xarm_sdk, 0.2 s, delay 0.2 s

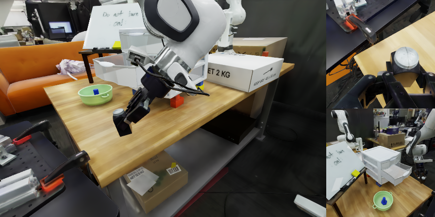R 315 -156 88, -53 47 -70, 70 71 -5, 34. Camera 89 -474 315, 69 55 -46, 60 -80 -5
arm.set_servo_cartesian([314.7, -156.2, 88.4, -176.3, -45.3, 133.0])
arm.set_gripper_position(351)

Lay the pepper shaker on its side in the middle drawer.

arm.set_servo_cartesian([318.1, -141.4, 198.2, -172.0, -24.5, 128.6])
arm.set_gripper_position(0)
